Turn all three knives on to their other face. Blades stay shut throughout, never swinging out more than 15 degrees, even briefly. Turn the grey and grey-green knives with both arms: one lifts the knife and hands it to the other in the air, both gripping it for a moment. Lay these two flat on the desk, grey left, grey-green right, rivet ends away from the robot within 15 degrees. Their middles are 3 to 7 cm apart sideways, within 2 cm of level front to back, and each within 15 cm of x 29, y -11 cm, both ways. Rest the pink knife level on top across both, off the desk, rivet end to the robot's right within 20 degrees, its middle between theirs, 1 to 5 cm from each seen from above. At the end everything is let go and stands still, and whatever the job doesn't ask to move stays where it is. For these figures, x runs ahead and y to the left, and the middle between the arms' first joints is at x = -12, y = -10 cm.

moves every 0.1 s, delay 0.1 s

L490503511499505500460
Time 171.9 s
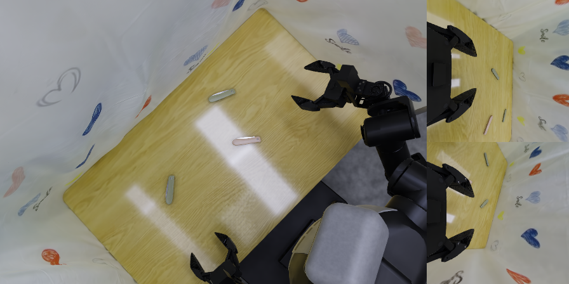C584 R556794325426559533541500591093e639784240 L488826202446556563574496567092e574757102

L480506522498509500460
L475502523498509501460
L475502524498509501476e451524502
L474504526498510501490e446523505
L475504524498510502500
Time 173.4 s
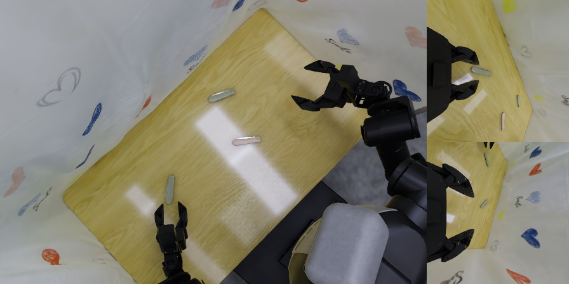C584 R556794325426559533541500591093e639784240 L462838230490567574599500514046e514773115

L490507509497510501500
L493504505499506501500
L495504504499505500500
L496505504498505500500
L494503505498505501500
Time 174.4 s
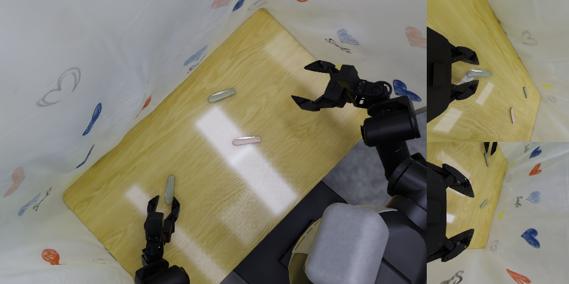C584 R556794325426559533541500591093e639784240 L457843235506571570600500491046e501772124

hold
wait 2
L502507502
L505513504
L507515505
L505508504
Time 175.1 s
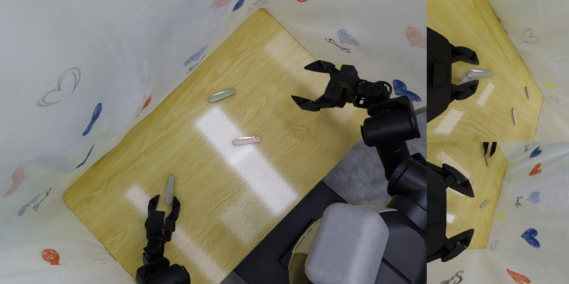C584 R556794325426559533541500591093e639784240 L458846236506571570600501491046e501772125

L502506503
L501507503
L501508503
L501507503
L501507503
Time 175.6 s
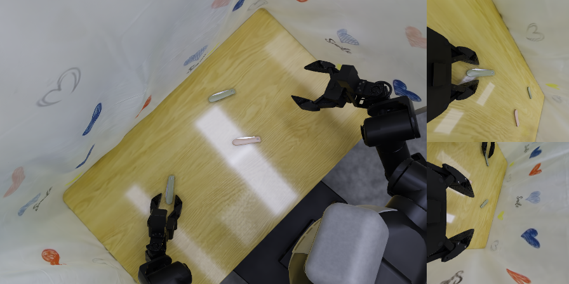C584 R556794325426559533541500591093e639784240 L459850237506571570600500491046e502774126

L501507503
L501505503
L501503502
L501503500
L502503500
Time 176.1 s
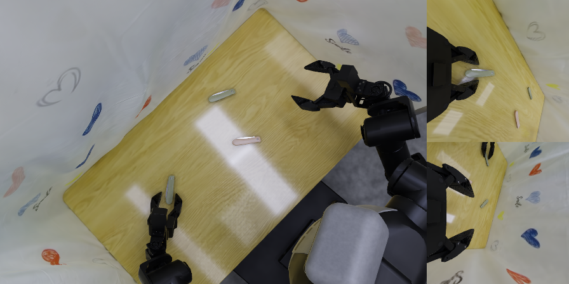C584 R556794325426559533541500591093e639784240 L459852238506571571600501491046e502774128

L502503499
L501502499
L501502499
L501502499
L501502499
L501502499
L501502499
L501502499
L501502499
L501502499
L501501499499500499460
L501500499499500499460
L500500498499500500469
L499499497500499500482
L499498497500499500482
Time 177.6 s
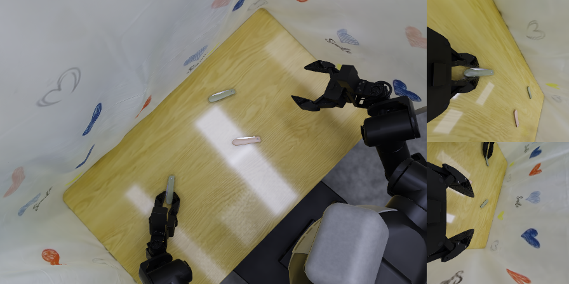C584 R556794325426559533541500591093e639784240 L459851239507571570600500490025e502774128

L499499497500500500482
L498499498
L498499499
L498499499
L498499499
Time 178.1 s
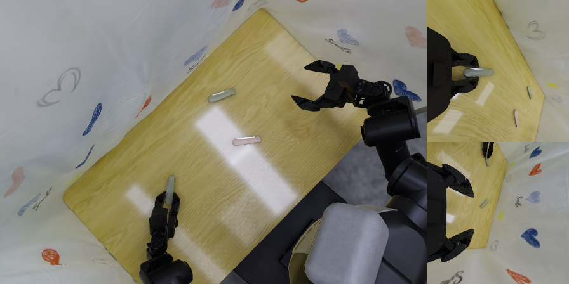C584 R556794325426559533541500591093e639784240 L460851238507571570600500491025e503774128

L498499499
hold
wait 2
R490502490497500504460 L502485502501500498490
R481503480493500508460 L505470504502499495490
R479503479493500509460 L504466507503500496490
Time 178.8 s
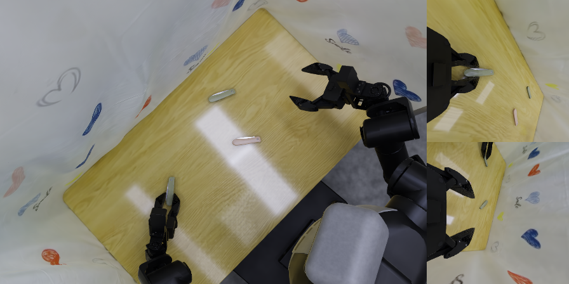C584 R554794322424557531541504591078e637785238 L460848238508571570600497491025e502774127

R479502480493500509477 L509474510505500493490
R476503476492500511491e508495486 L515479513507499488490
R483504481494500508500 L513484511506499489490
R487507481493500506500 L513486511506499489490
R479506477492500509500 L515484513507499487490
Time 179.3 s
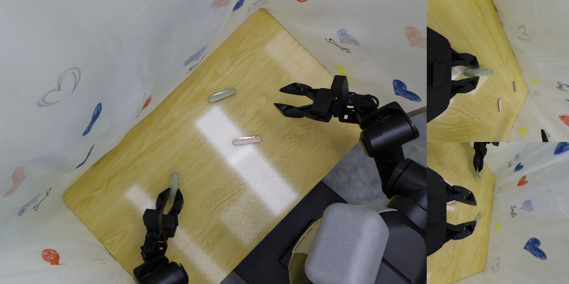C584 R543795311415547525538522590047e636784229 L465837242518562576598482491025e502774127

R484506481493500507500 L512487512506499490490
R485508480492500508500 L512487512506499489490
R478505477491500511500 L517483515508499485490
R487509481493499506500 L511487512506499490490
R488507483493499507500e510494496 L511487512506499490490
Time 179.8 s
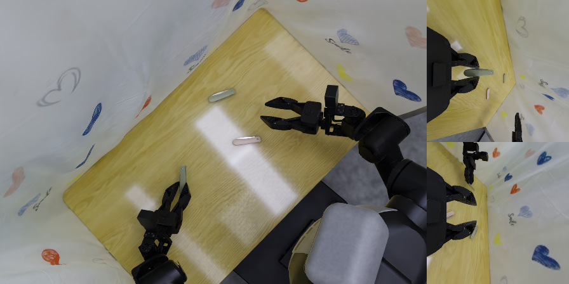C584 R533797301408535519533540585047e642781224 L472831247529548583592462490025e504777130

R482504481491500511500e510494495 L516483515508499485490
R482510478488499511500 L519481517509498483490
R482509479488499512500 L518481517509498483490
R483506482489500513500e505497497 L519482517509498483490
R485508481489500512500e505497499 L519483517509498482490
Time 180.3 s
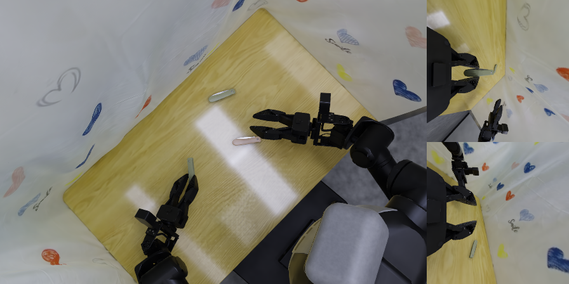C584 R524797293403517514522559577047e643779221 L481823254537527589579440485025e508780135

R487509483489499511500 L520482516509499482490
R487507484489499512500 L520483516509499483490
R486505487489500513500e497502503 L519482516509498483490
R486505486489499513500e497503506 L519482516509498482490
R486506486490499512500 L520483516509499482490
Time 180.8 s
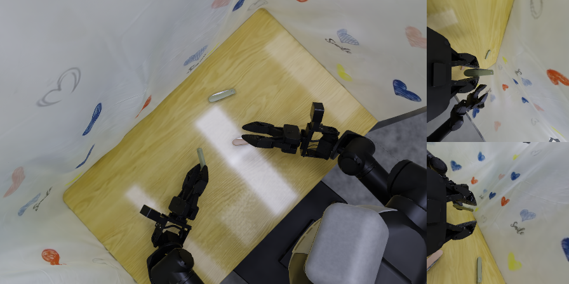C584 R517800285401497513506577564047e643779221 L490814262539500592557422476025e514784142

R486505487490500512500 L520483516509499483490
R487503488490500512500e492505507 L518484514508498484490
R489503489491499510500e495505509 L515486512507498486490
R490504491494499507500 L512488510506499489490e504502504
R494502495497499504500 L507492506504500494490e497499499
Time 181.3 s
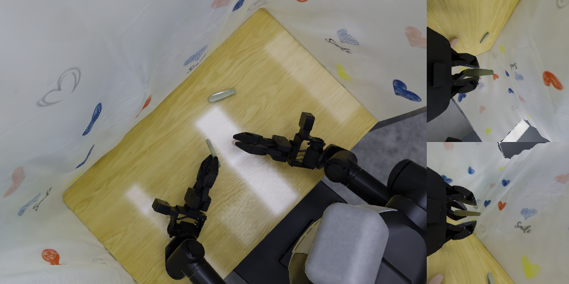C584 R512802279403480514490586550047e639782223 L498807268534477591535413465025e522787149

R495500497497500504500e503502512 L507497504502501496490
R496500497497500505500e505502515 L506494505503500495490
R494503492497498503500 L507492507503499495490
R495501495497499503500 L506493506503499496490
R497499498498500503500 L505494504503500496490e496499498
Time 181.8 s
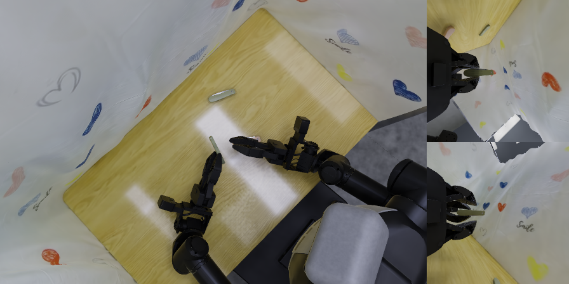C584 R510802277405474515483587546047e639783227 L501805271531470590527412461025e522788150

R497500498498500503500e505501516 L504494504502500496490e494498497
R497500498497500503500e507502520 L506498504501500497490
R495503494498499502500 L505495504502500497490
R496501496 L504496503
Re503500510 L503497502
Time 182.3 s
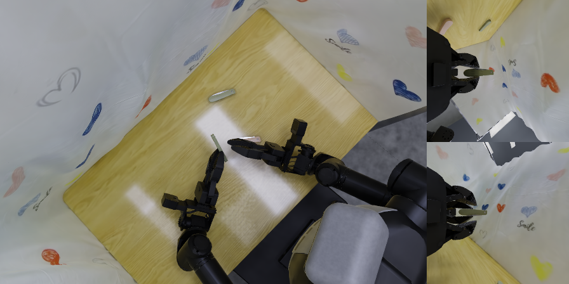C584 R508802276406470516479588542047e639784231 L503803272529466589522411459025e522787150

Re505500511 L502497502e496499498
R499501497 L502497501e496499497
hold
L500498501
L500497501
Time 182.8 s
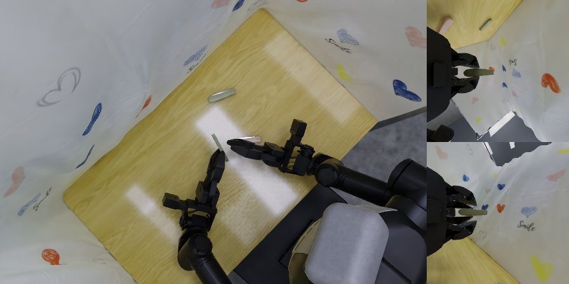C584 R508802276406470516479588542047e640784233 L503803272529465589521411459025e521787149

L500498501
hold
hold
hold
hold
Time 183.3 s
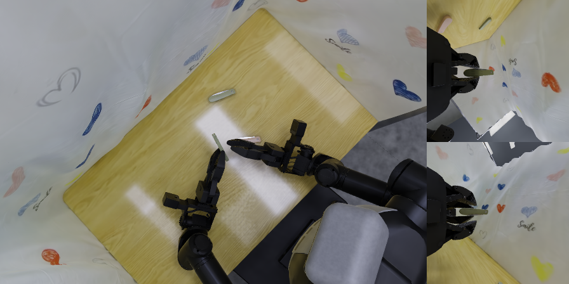C584 R508802276406470516479588542047e640784234 L504802272529465589521412458025e521787149

hold
R493497500499500499500
R487494500498500499500
R486491499e498502514
R492494499e502501518
R493497497
R492498499499499499500
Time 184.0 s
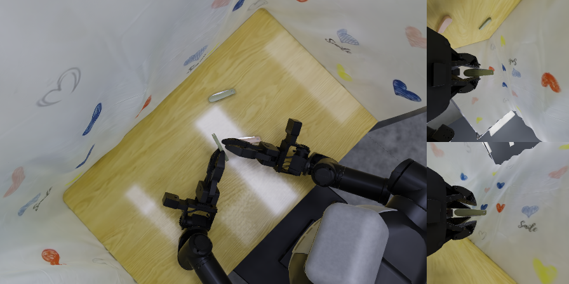C584 R503800276406471517480589541047e639784238 L503802272529465589521412458025e521787149

R492497501
R494496500e499501514
R494497500e499501517
R493499498
R493498499
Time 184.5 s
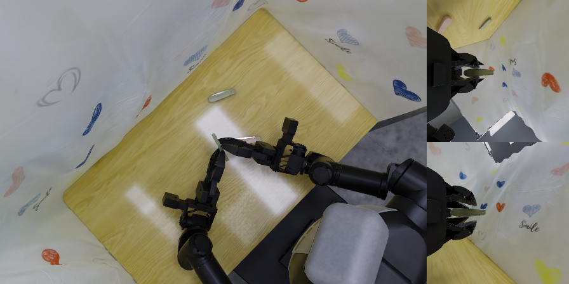C584 R500799277406472517480590540047e638785243 L503802272529465589521412458025e521787149

R496498500
R498499499e500500507
Re501500507
hold
hold
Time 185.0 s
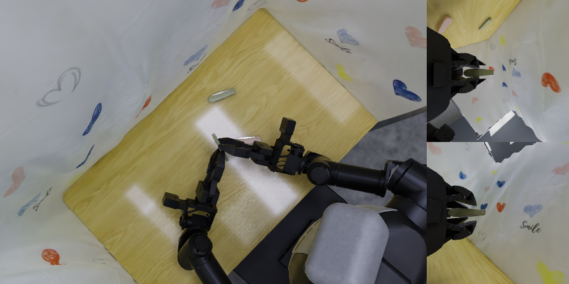C584 R499799277406472517480590540047e637785245 L503802272529465589521412458025e521787149

hold
hold
R500500500500500500460
R500500500500500500460
R500500500500500500470
R500500500500500500483
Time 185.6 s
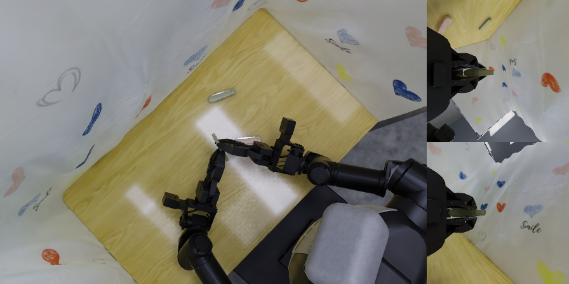C584 R499799277406472517480589540024e637785245 L503802272529465589521412458025e521787149

R500500500500500500483
R500500500500500500483
hold
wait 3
L500500500500500500522
L500500500500500500522
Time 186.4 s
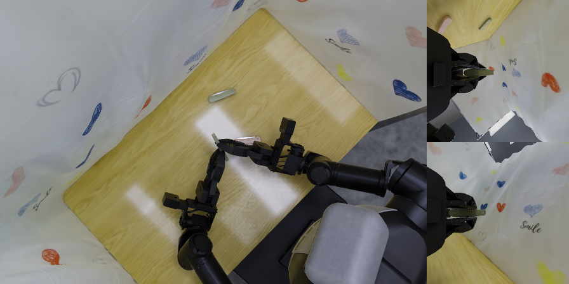C584 R499799277406472517480590540024e637785245 L503802272529465589521412458025e521787149

L500500500500500500518
L500500500500500500508
hold
hold
hold
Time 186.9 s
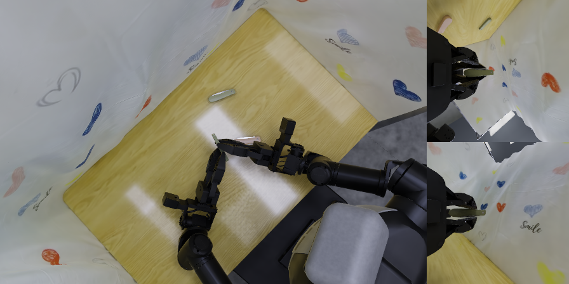C584 R499799277406472517480590540024e638785245 L503802272529465589521412458045e521787149

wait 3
R503508499503500495490 L498503493
R505516498505501489490 L496505486
R501519497507501486490 L494508483
R495519496508501485490 L493508483
R492518497508501484490 L488507486500497500500
R491517496508500484490 L485507489500495500500
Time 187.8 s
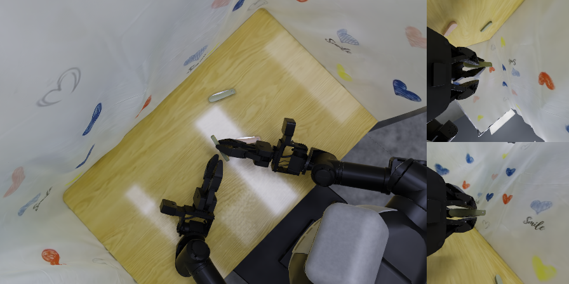C584 R498808277402492517502587550024e641783247 L501804266529465589522412458045e520787146

R490515497508500485490 L483505493500494499500e497498492
R490515498508500485490 L481503495500494499500e496498494
R489515498508500485490 L483505497499495500500
R489514498509501485490 L481502500499494500500
R489514498509501485490 L480500501500493500500
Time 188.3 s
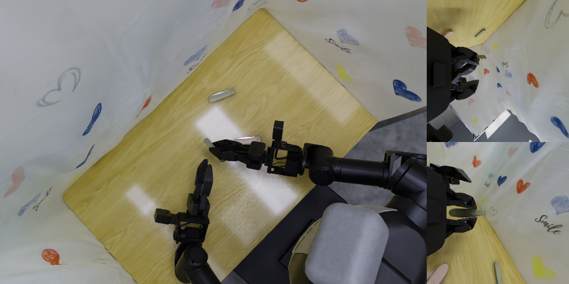C584 R494819276404519519527574562024e639784252 L492806263519465592525412461045e519786143

R488514497508500485490 L481500501500493500500
R488514498508500485490 L481501501500493499500
R487513499508500486490 L481501501500493499500
R487513498508500486490 L481501502500493500500
R487514499509501485490 L481500502500493500500
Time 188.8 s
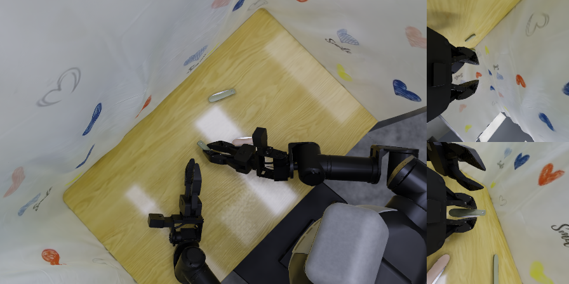C584 R489828276413543525547552571024e631785256 L482806264508465593530412464045e520786144

R488515499509501485490 L481500502500493499500e498499500
R487515498508501485490 L480499502501493499500e497499500
R487516499508501484490 L483502501500494500500
R487515499508500485490 L482501502500493500500
R487516499508500485490e462498508 L481500502500493500500
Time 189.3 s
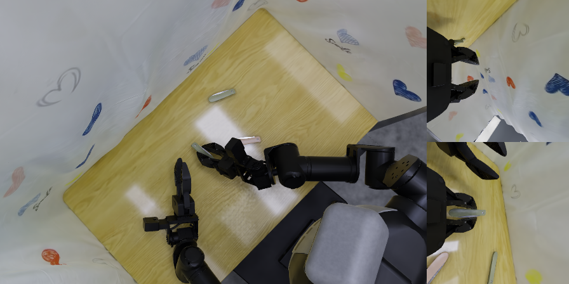C584 R484838275430562535560525576024e616787257 L472806264497465593534412468045e520786145

R488517499508501486490e461496508 L482499502500493500500
R490509499505500491490 L488499501500496500500
R494509498502499495490 L493499501501498499500e495498499
R497511500502500497490 L493500501500497499500e494498499
R498512499502500497490 L496502501
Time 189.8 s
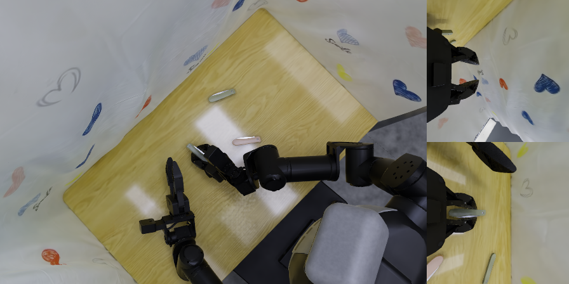C584 R481845276442570542564506577024e602786259 L465806265488464593537412471045e519787147

R498509498501500497490e491496510 L498501501
R498506499e491495513 L497501500500499500500
R498505501502499498490 L497500500
R499506500 L497500501500499500500
R498505499501500498490 L497500501500498500500
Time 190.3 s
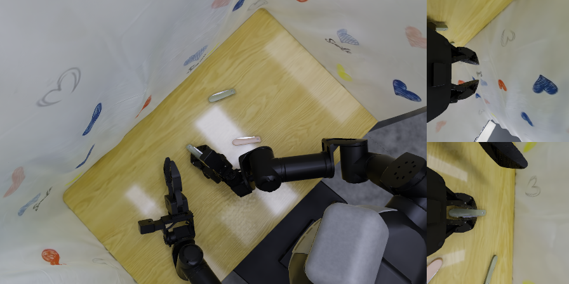C584 R480850275445571544564502577024e598785261 L463806265487465593537412472045e518786146

R498505499e492497506 L497499501
R498504499e494496509 L499500500e495498498
R501503500 Le495498498
R502503500 L502502501
R502503500
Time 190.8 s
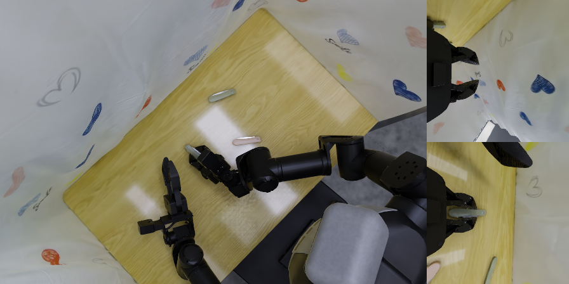C584 R479851275445571544564501577024e596784263 L462806265485465592538412472045e518786146

R503503499
R503503499
R502503500
R502503500
R502502500
R502502500
R502502500
R502502500
R502502500
R502502500
R502502500
R502502500
R502501500501500499523
R502500500501500499523
R501500499500500499519
R500499500500500500508
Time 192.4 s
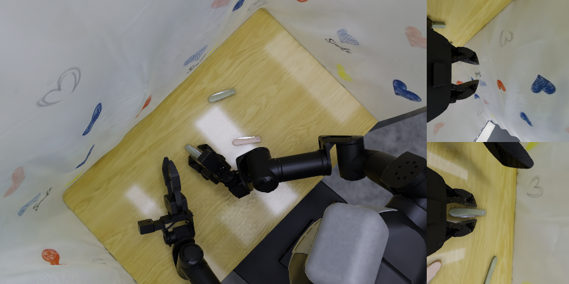C584 R479851275446571545564500577040e597784263 L462806265485465592538412473045e517786146

R505485495
R511470490
R509460486e512499510
R509459487e510498510
R503474492
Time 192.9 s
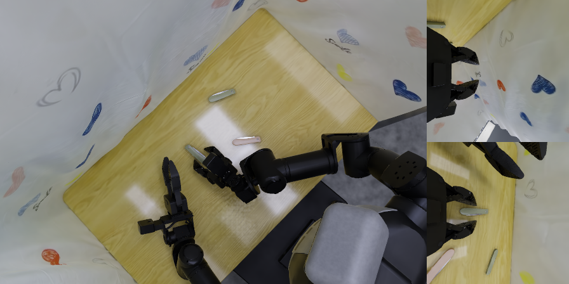C584 R485842271448573545564499577045e600784265 L462806265485465592538412473045e517786146

R496487497
R497496500
R497496500
R497496500
R497496500
R498496500
R498497500
R499498500
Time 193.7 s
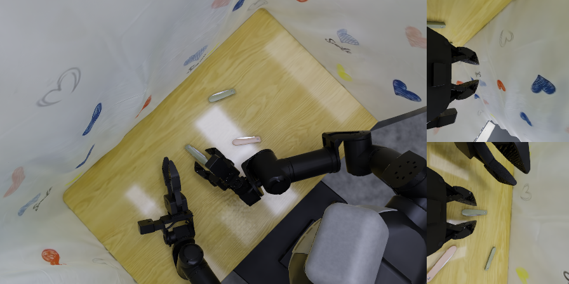C584 R486837270447572545564500577045e601784267 L462806265485465592538412473045e517786146

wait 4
R499499501e499500500
R496499503500499501500e500500501
R493499507500499502500e500499502
R491498511501498503500e500499503
R487496516502497505500e501499504
R485495520502497506500e501498505
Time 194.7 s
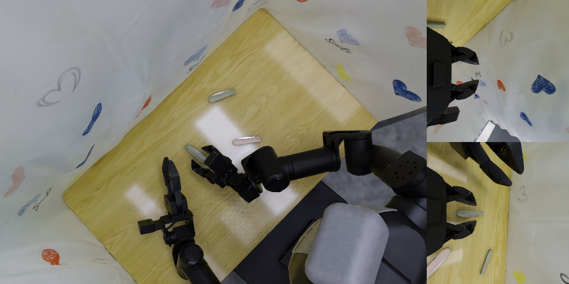C584 R482836272442569543561502579045e602784267 L462806265485465592538412473045e517786146

R484495523503496506500e501498506
R483493525504495506500e500498507
R483492527504495506500e501497507
R483492528504494506500e501497508
R484491530504492506500e502497508
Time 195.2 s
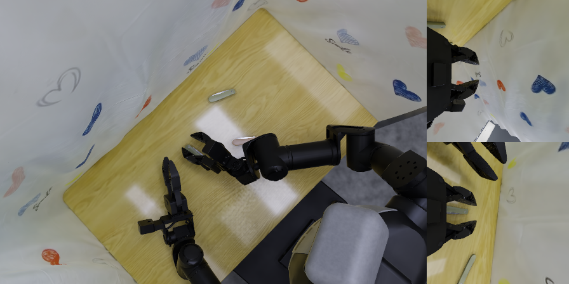C584 R473832283430559540553505585045e602783270 L462806265485465592538412473045e517786146

R485491531505491506500e502497509
R488491532505491505500e502496509
R490492530505490504500e502496509
R493493530506490503500e502496509
R496495529506489502500e502496510
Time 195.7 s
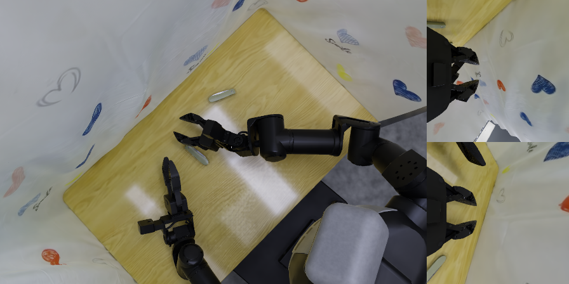C584 R465828296418548530535502594045e603781274 L462806265485465592538412473045e517786146

R500497528505488500500e503495510
R504498528505488499500e503495510
R507500527505488498500e503495510
R511503526505488497500e503495509
R515505525504489495500e503495509
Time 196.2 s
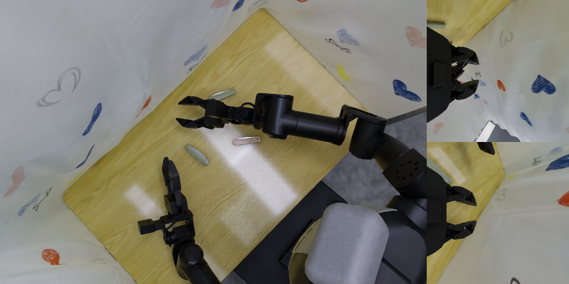C584 R466827308413547513511493599045e605779279 L462806265485465592538412473045e517786146

R520507524503489494500e503495509
R522508523503489493500e503495509
R526510522502490492500e503495509
R528509520501490492500e503495508
R530510520501491491500e503495508
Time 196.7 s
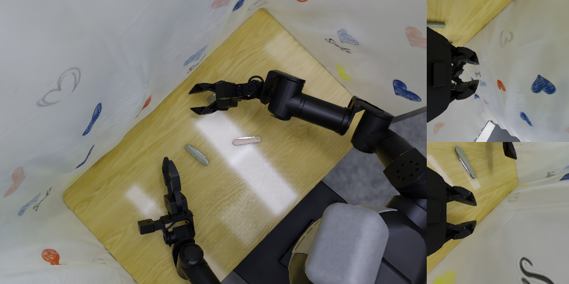C584 R477832317418557496488489599045e607777283 L462806265485465592538412473045e517786146

R531509519500492491500e503495508
R531508516499493491500e503495507
R531507515499494492500e503496506
R529506513499495492500e503496505
R528506512498496492500e502496505
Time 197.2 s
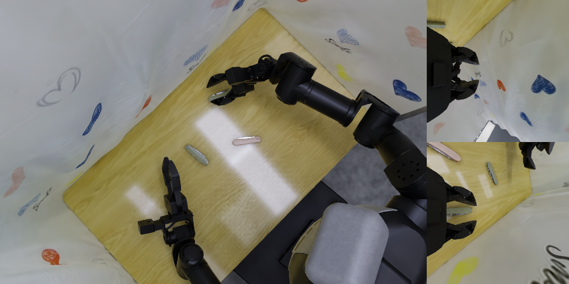C584 R493837324430570484471493595045e608774286 L462806265485465592538412473045e517786146

R525504510498497493500e501497505
R521503509498497495500e502497504
R517502507498498496500e501498503
R513501506499499496500e501498502
R507500504e501499502
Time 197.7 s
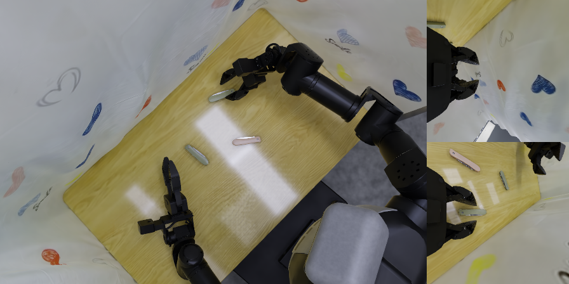C584 R505839327439576477465500594045e609773288 L462806265485465592538412473045e517786146

R502499502e500499501
hold
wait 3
R501508500
R502516499
R502513499
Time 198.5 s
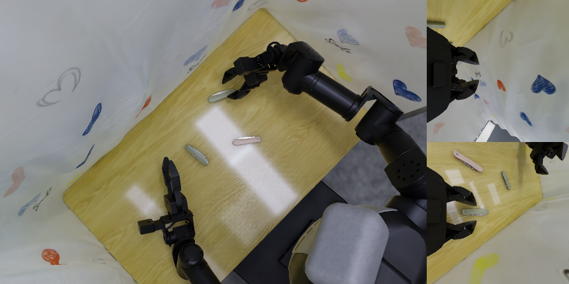C584 R506841328440577477465500593045e609773288 L462806265485465592538412473045e517786146

R501512497
R500513498
R500514497
R500508498
R498506499
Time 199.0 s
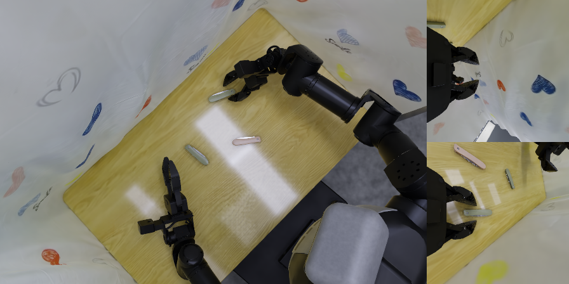C584 R507847327440577477465500594045e608774287 L462806265485465592538412473045e517786146

R497506500
R498507499
R498505499
R498505499
R498506499
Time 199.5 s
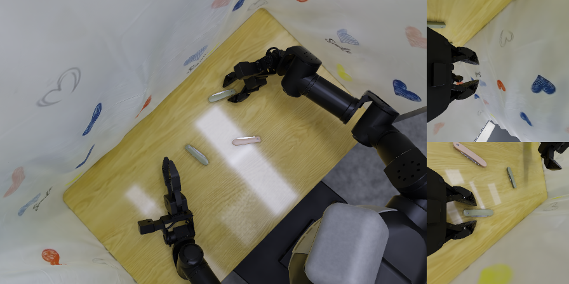C584 R507850327440577477465500594045e607774287 L462806265485465592538412473045e517786146

R498505500
R498502500
hold
hold
hold
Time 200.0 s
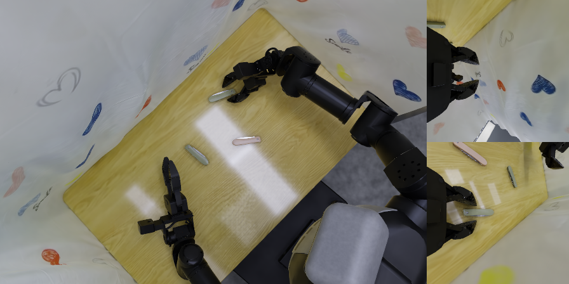C584 R506851327440577477465500594045e606774287 L462806265485465592538412473045e517786146

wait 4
R500501499500499500461
R500501499500499500461
R501501499500500500470
R502502500500500499484
R502502500500500499484
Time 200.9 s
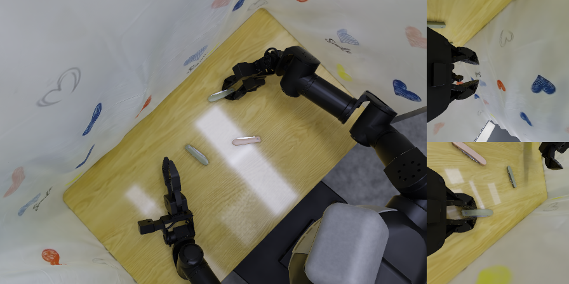C584 R505851327440576477464499593023e605774287 L462806265485465592538412473045e517786146

R502502500500500500484
R502502500
R502501500
R501501500
R501501499
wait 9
R501487496501499502490 L504501498499503499500
R500472492503497504490 L508502496497506499500
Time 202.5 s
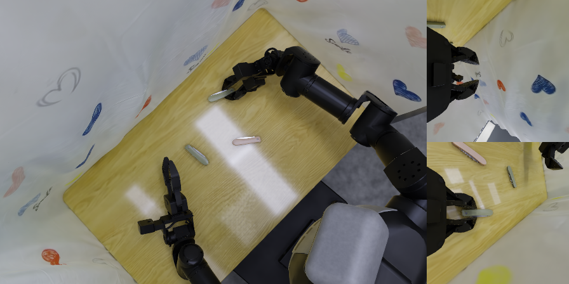C584 R506850327440576477464499593023e606774287 L462806265486465593537411472045e517786146

R497469494503497505490 L506502495497506499500
R493473489505494510490 L507502494497507499500
R494479481508491514490 L511503494496508498500
R497483477509490515490 L511502493495509498500
R497484477509491514490 L512502493495509498500
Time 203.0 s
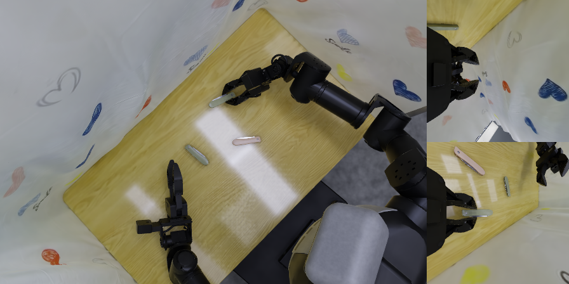C584 R506841320432569477455485588023e617776284 L467808263497471596531409474045e513784142

R497484478509491515490 L511503493495509499500
R496484477509490515490 L511502493496510499500
R498487478509491514490 L511502493496510498500
R497487478510491515490 L510503493495509498500
R498488478509490514490 L511503493495509498500
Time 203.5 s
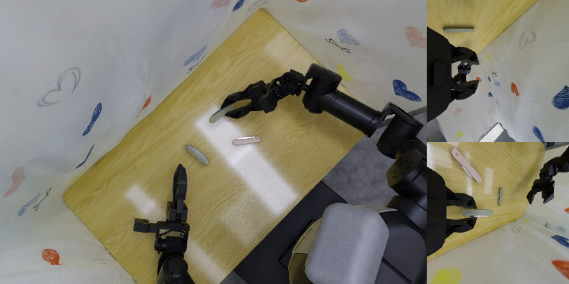C584 R504834307419554475449458575023e626778279 L473809260512479597523406476045e507780138

R497488478509490514490 L511503493495509498500
R496487479509491515490 L510502493495509499500
R497487478509491514490 L510503492495509499500
R497487478509491514490 L510503493495509498500
R495485478509490515490 L511503493495509498500
